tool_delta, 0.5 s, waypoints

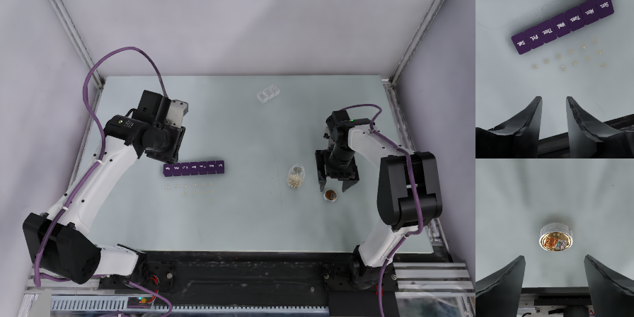R 278 914 437, 0 100 1, 100 0 -2, 62. L -191 766 459, 16 87 46, 94 0 -34, 24. Camera 963, -1 86 51, 100 1 0

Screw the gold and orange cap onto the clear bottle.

R502501515501498500499 L500500500500500500501
